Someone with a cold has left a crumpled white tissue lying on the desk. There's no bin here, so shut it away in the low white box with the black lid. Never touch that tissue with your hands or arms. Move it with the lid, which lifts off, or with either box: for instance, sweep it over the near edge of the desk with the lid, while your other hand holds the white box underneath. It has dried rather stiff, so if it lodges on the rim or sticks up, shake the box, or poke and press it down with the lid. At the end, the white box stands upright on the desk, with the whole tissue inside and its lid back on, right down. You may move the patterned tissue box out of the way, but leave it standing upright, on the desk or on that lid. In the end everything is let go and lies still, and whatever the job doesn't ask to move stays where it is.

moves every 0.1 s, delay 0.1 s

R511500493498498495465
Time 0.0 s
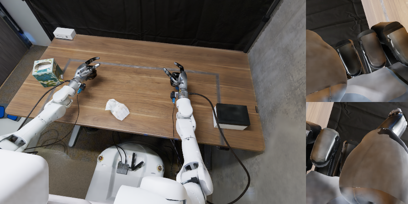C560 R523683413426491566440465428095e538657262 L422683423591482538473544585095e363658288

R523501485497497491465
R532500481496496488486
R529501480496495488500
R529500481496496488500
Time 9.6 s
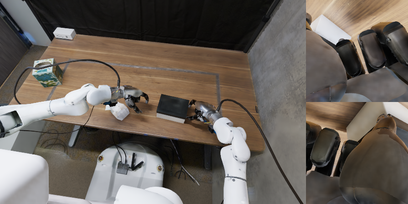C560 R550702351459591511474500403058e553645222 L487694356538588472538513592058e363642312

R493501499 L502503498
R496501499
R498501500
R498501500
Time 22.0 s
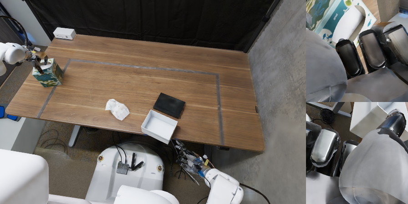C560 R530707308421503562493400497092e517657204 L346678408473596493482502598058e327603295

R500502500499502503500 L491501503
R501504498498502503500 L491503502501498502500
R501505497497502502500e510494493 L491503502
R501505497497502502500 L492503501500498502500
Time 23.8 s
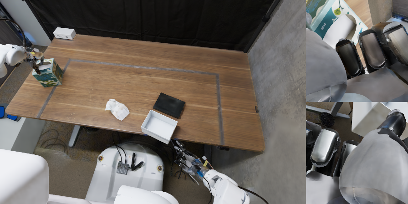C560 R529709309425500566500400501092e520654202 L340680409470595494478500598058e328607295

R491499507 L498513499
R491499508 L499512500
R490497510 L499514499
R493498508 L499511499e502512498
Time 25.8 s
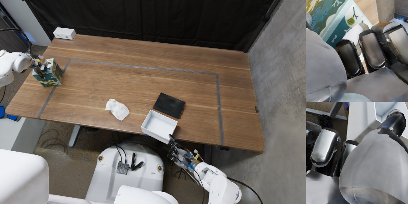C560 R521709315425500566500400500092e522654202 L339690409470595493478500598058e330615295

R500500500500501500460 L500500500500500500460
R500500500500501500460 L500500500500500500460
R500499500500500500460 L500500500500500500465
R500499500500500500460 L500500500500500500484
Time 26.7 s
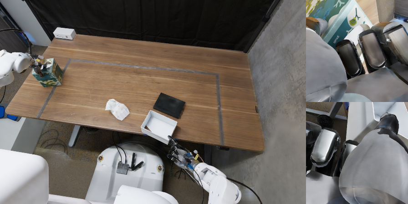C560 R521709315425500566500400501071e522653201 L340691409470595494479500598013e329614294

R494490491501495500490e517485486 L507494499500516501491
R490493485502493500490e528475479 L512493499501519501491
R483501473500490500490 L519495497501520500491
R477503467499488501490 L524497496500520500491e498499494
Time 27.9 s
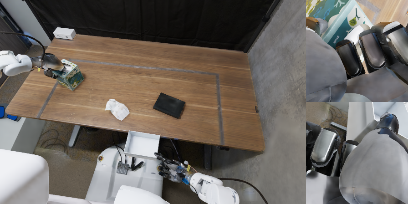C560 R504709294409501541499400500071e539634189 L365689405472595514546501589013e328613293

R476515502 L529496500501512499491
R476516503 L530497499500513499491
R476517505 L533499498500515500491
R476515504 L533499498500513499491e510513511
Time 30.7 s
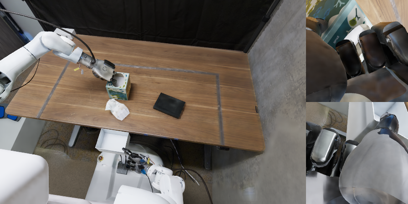C560 R463730305408500540500400500070e521652198 L441690396502595531600501491013e363615330

L508500498500504499491e504491505
L509500498500504500491e505490506
L505500499
L502501500
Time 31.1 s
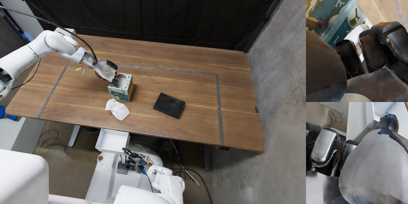C560 R463730305408500540500400500070e521652199 L444690395504595531599501486013e364612332

hold
hold
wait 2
L499499491
L496499482
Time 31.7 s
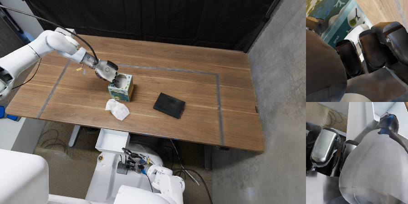C560 R463730305408500540500400500070e521652199 L444690395503595531599501486013e364612331

L495500475
L496500474
L496500474
L495499475e479496488
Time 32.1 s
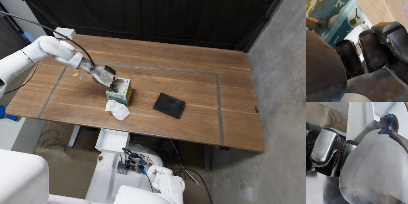C560 R463730305408500540500400500070e521652199 L442690386503595531599501486013e357614327

L498499484e486494493
L498500486
L498500485
L496500484
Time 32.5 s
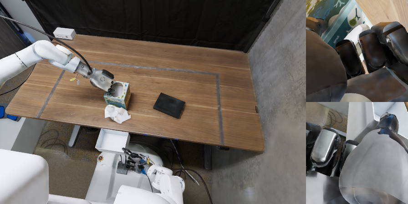C560 R463730305408500540500400500070e521652199 L440690380503595531599501486013e352613324

L499500489
L500499491
L499499492
L498499492
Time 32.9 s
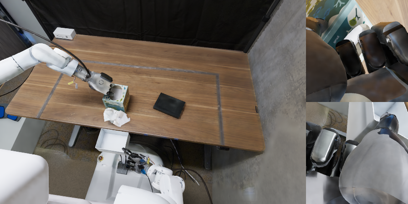C560 R463730305408500540500400500070e521652199 L439690376503595531599501486013e348613321

L499499492
L499499491
L499499492
L500499495
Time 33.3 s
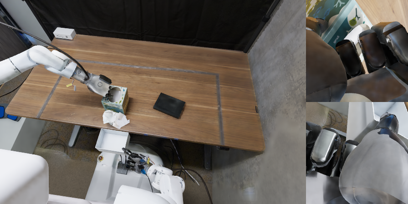C560 R463730305408500540500400500070e521652199 L438690373503595531599501486013e347613319

L501499498
hold
hold
hold
R504500499 L499500491
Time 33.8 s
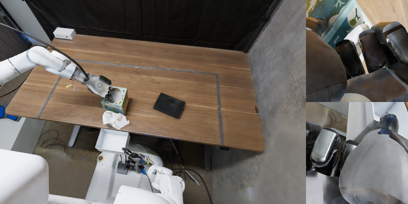C560 R463730305408500540500400500070e521652199 L438690372503595531599501486013e346613318

R507500498 L497500482
R507501499 L497501475
R504501499 L498500474
R502501499 L498500474
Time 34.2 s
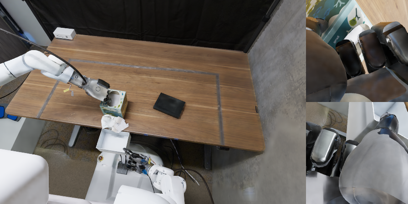C560 R464729305408500540500400500070e522652198 L437690365503595531599501486013e342613315

L498500475
L499500484
L499500486
L499500486
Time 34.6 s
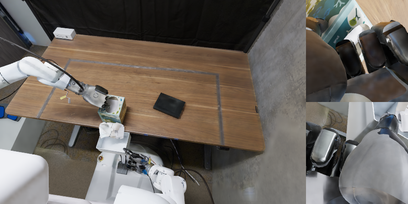C560 R464729305408500540500400500070e522652198 L436690357504595531599501486013e338612310

L499500484
L500500489
L499500492
L499500493
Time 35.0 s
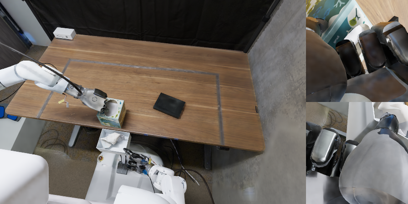C560 R464729305408500540500400500070e522652198 L436690353504595531599501486013e336611308

L499500492
L499500492
L499500492
L500500492
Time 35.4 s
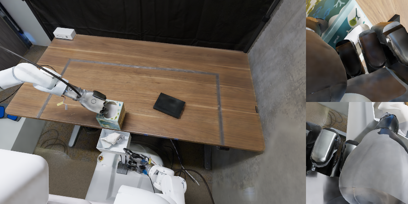C560 R464729305408500540500400500070e522652198 L435690350504595531599501486013e334611306

L500500495e499505496
Le500505498
hold
hold
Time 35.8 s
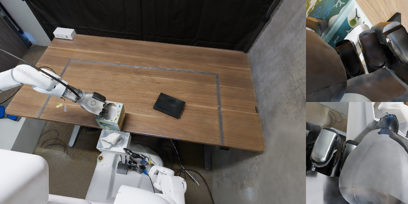C560 R464730305408500540500400500070e522652198 L435690348504595531599501486013e334611305

hold
hold
hold
hold
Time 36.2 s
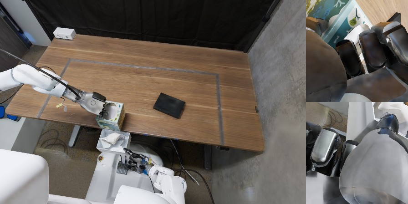C560 R464730305408500540500400500070e522652198 L435690348504595531599501486013e334611305

hold
hold
hold
hold
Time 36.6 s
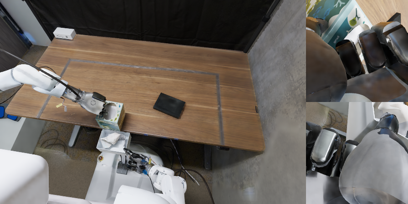C560 R464730305408500540500400500070e522652198 L435690348504595531599501486013e334611305

hold
hold
hold
hold
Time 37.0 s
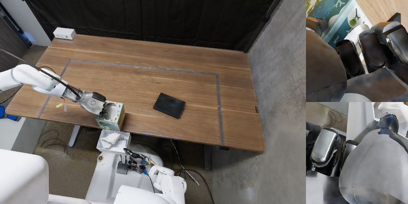C560 R464730305408500540500400500070e523651198 L435690348504595531599501486013e334611305

R510500494 L492498503
R521500488 L485496507
R532499486 L476495512
R535496488 L473495514
R530497491 L476496512
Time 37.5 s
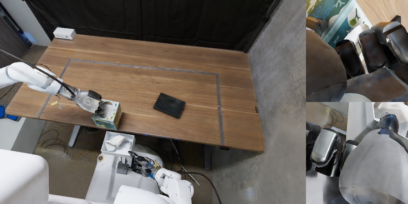C560 R473729300408500540500400500070e527648196 L429689351504595531599501485013e332609303

R528491493 L478498511
R529484493 L478499510
R530481494 L476500510
R529479495 L482500507e497501494
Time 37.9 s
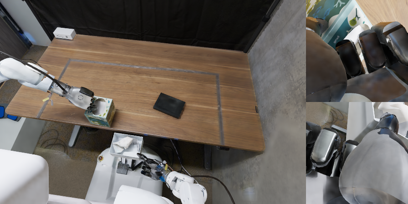C560 R484725297408500540500400500070e532643193 L420689355504595531599501485013e330606300

R528476495 L487500505e498504495
R529475495 L489500505
R529475496 L493502504
R529475496 L497505502
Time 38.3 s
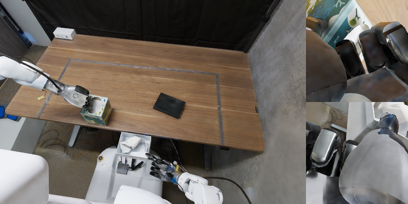C560 R495716295408500540500400500070e537637190 L415689357504595531599501486013e329606298

R529475497 L500506500
R530480506500504500490 L501504499
R530485515500507500490 L500503499
R524490516500507499490 L500503499
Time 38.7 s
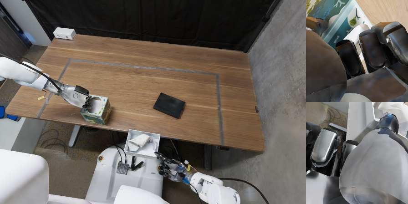C560 R506707296410499543501400500070e540633189 L414690357504595531599501486013e329606298

R521495522500509499490e500505505 L499503499
R518498527500511500490e499509506 L499502498
R516500525501510500490 L499502498e501508498
R513500521501508500490 L499502498e501509498
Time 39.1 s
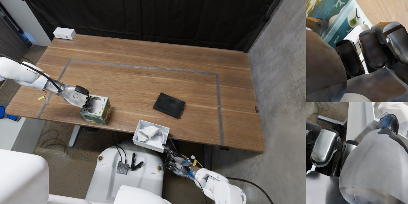C560 R515705304416500554500400500070e540636191 L414690357504595531599500486013e329607298

R510499518500507500490 L499502499
R509499516500506500490
R507499513500505500490e504501504
R506499511500504500490e506498503
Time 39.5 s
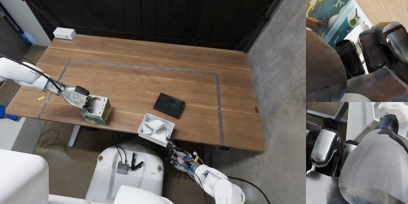C560 R519705311422500562500400500070e537640193 L415690357504595531599500486013e329608298

R503501506
R501504503
R501504504500501501490 Le501508499
R501506505500502501490 Le502509498
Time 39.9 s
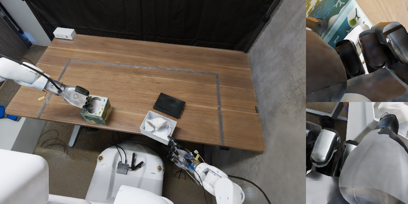C560 R520706314423501564500400500070e539639194 L414690357504595531599501486013e329609298

R501507504
R501505503
R500501502
hold
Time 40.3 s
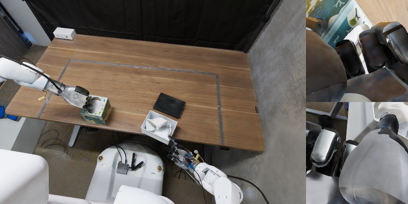C560 R521708315425500566500400501070e538640195 L414690357504595531599501486013e330611297

hold
hold
hold
hold
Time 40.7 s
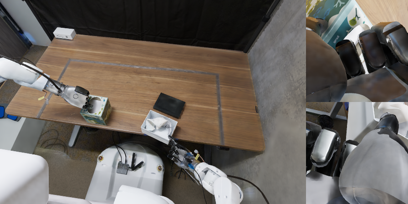C560 R521708315425500566500400501070e538641195 L414691357504595531599501486013e330611297

hold
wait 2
R500500500500501500529 L500500500500500499540
R500500500500501500529 L500500500500500499540
R500500500501500500523 L501499500500500500538
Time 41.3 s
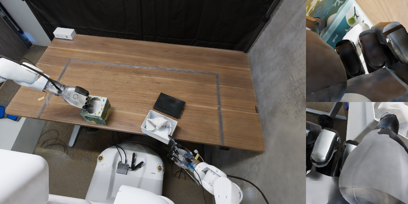C560 R521708315425500566500400500080e538641195 L414691357504595531599501486032e330611297

L502497502500500499515
R501502498 L502498502500500499507
R500502498 L501499501
hold
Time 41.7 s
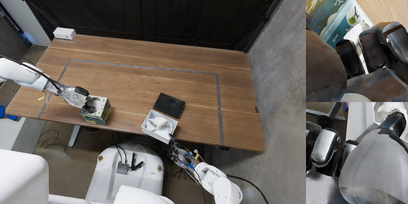C560 R521708315425499566500400500092e538641195 L414691357504595531599500486057e330611297

hold
L500491500
L500482500
R508500493 L500479501499498500500
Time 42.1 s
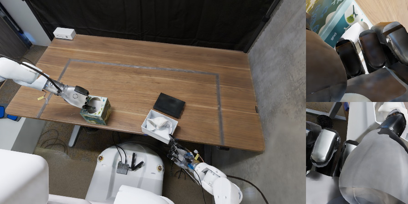C560 R521708315425500566500400500092e538640195 L414689356504595530599500486057e330610297

R517500486 L501481502497496500500
R518501487501498495500 L504482503495492499500
R512500492503495490500 L508481506493489498500
R507495496505491487500 L513484508492488499500e507508509
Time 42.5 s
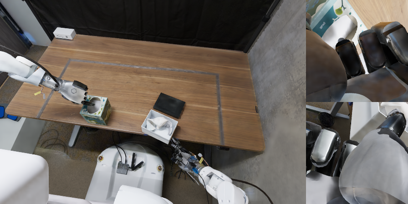C560 R526708311423502564496400498092e540637193 L416681356504597524600497494057e330609299

R507492496506490486500 L517489508492488499500
R508490499507490485500 L522493508492489498500
R507490500507489485500 L524495510492488498500
R507489504507489486500 L529500510492488499500
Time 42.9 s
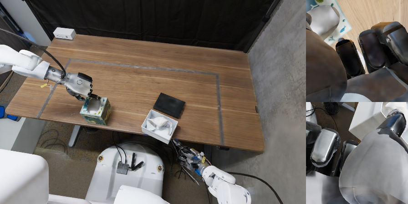C560 R529706310417514553477403488092e544631191 L425676359504599513599495512057e333612303

R508489506507489486500 L530503510492488499500
R509489510506490485500 L533505509491489498500
R510490513506490485500 L533507510491489498500
R506493510504493491500 L521506507495493499500
